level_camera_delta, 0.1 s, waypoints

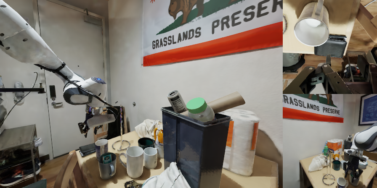R -298 311 637, -28 92 28, -72 -1 -69, 51. Camera 481, 0 12 99, 100 0 0

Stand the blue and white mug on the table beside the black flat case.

done
